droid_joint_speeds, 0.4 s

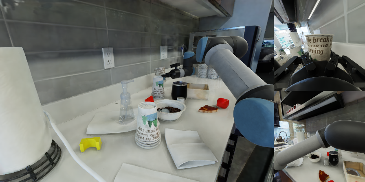R joints -222 -22 34 -18 -24 -160, 750 -191 101, 30 95 -4, 92 -30 -25, 71. Camera 74 542 316, 76 -57 -31, -61 -79 -4

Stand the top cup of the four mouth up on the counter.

[-0.01, 0.08, 0.05, -0.12, 0.06, -0.45, 0.16]
